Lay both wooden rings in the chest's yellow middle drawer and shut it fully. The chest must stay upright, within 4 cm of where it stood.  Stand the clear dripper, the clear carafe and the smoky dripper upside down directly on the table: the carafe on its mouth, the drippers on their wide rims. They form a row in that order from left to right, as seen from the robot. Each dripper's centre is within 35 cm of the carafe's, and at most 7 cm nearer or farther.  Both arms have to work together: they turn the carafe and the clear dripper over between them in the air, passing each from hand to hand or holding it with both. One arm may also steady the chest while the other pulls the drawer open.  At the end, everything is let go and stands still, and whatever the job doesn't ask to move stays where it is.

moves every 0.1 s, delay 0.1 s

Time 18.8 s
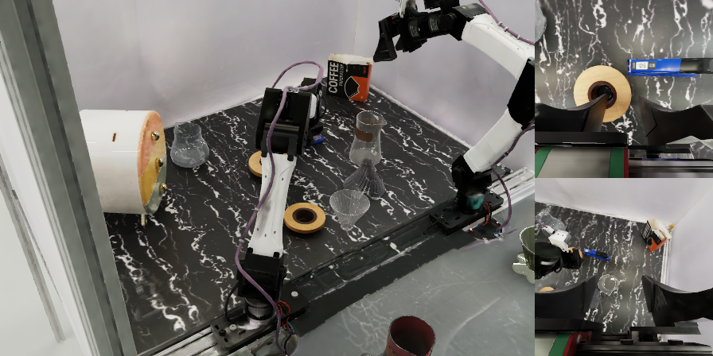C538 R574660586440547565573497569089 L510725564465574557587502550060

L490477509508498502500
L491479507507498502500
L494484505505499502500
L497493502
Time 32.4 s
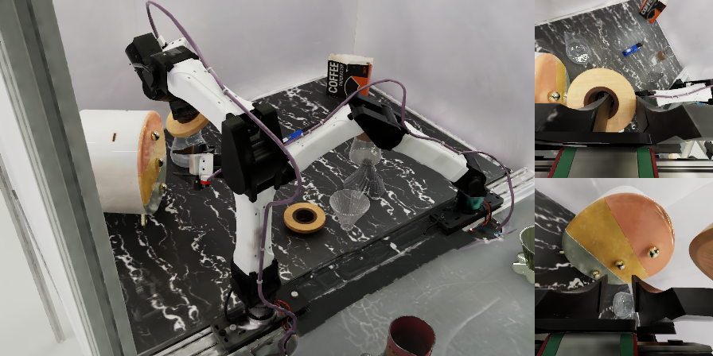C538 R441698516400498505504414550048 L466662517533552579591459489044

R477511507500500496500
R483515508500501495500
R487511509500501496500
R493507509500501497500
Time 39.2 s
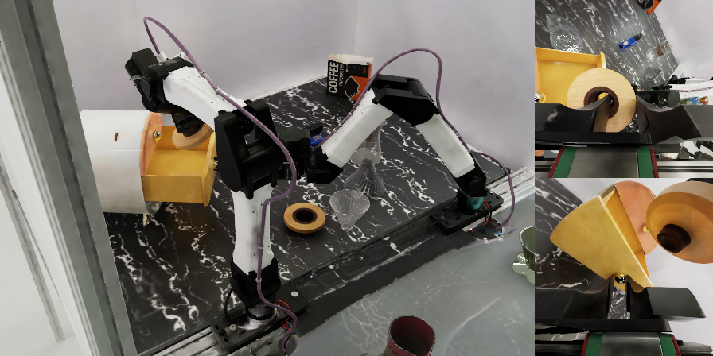C538 R466701517400502505501413550022 L468671517541554574587452488044

R499497499 L488527497498504499490
R499497500 L485527496
R499497500 L483527494500503501490
R499498500 L483526493501503502490
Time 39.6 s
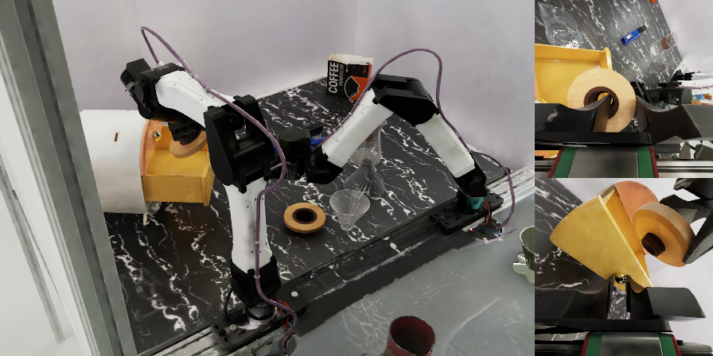C538 R466701517400502505501413550022 L464678518543556571586452485044

R499498499 L485525492502505505490
R499498500 L485523491503506507490
R499498500 L485523491503506509490
R500498499 L485525491503507510490
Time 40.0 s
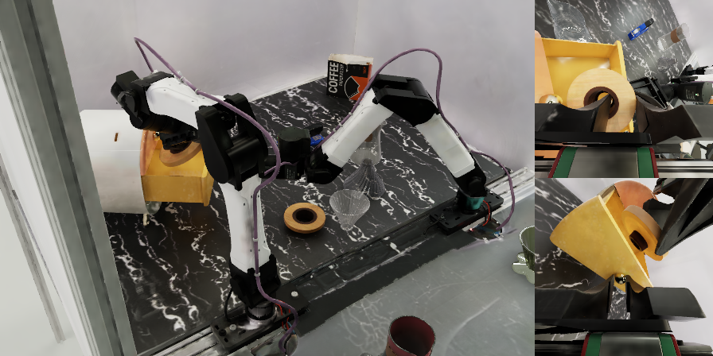C538 R466701517400502505501413550022 L459684517542557570589458481044

R500498500 L487527492501506511490
R500498500 L487528493500505513490
R500498500 L489529494498503513490
R500498500 L489529495497501515490
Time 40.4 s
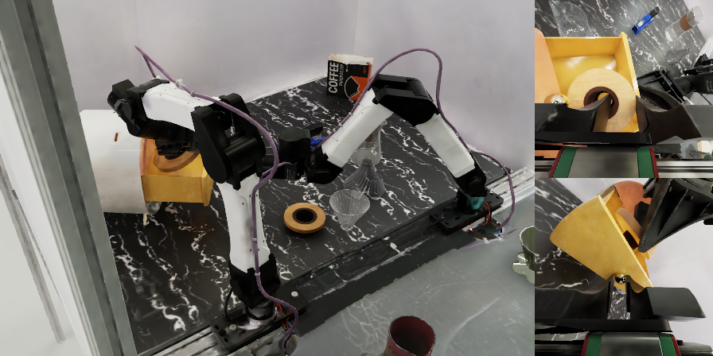C538 R466701517400502505501413550022 L456689516542559569591467474044

R500498500 L490528496497500515490
R500498500 L492526497497500516490
R500498500 L494516497498500514490
R500498500 L494511498499500514490
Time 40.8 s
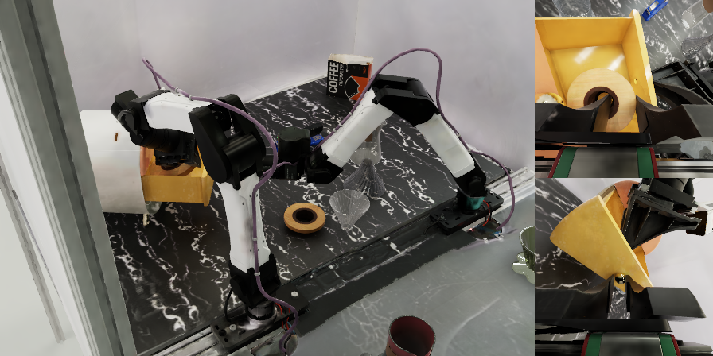C538 R466701517400502505501413550022 L454698515537565567593474474044

R500498500 L494508498500500514490
R500498500 L494508497499499514490
R500498500 L496506496499499511490
R500498500 L495506496499499510490
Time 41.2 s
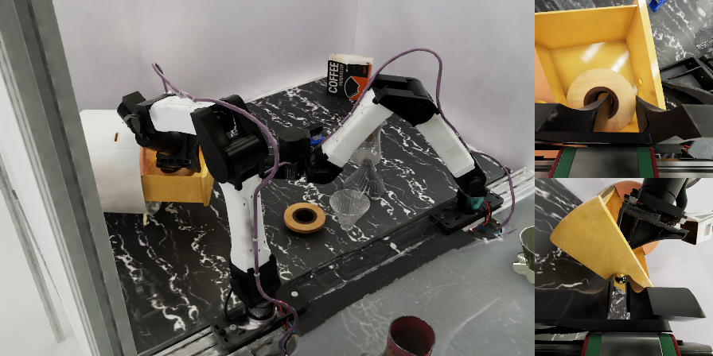C538 R466701517400502505501413550022 L453701515532568566595482473044

L495506496499499510490
L495508496499499511490
L496508496499499511490
L496505496500499510490
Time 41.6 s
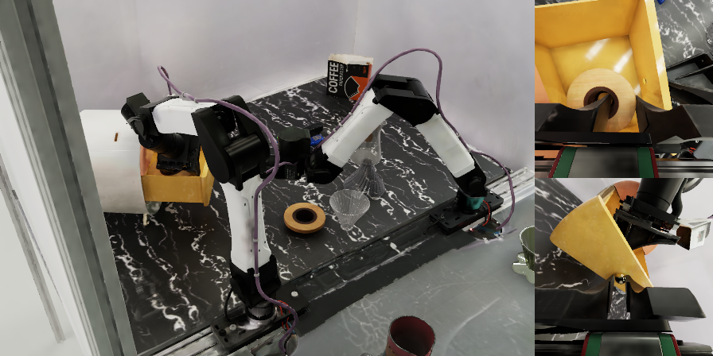C538 R466701517400502505501413550022 L453703516529571565595487472044

R500498500 L496501496500499508490
L496498496500499507490
L497498496500499506490
L497498496500499505490
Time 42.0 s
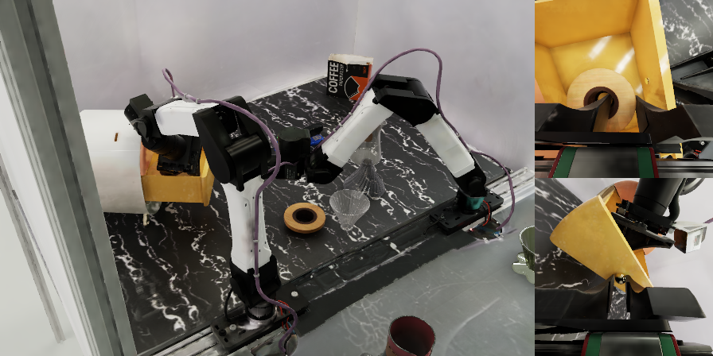C538 R466701517400502505501413550022 L452705516526572564596490472044

L498498496500499505490
L498498496500499504490
L499499497
hold
